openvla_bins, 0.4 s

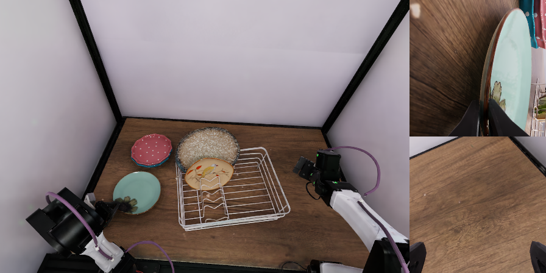R 421 127 850, 26 -11 96, 88 44 -18, 88. L -356 277 868, 37 -20 90, 45 -81 -37, 6. Camera 859, 2 -67 -74

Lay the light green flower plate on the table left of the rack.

128 128 128 128 128 128 255 128 127 128 130 128 129 0
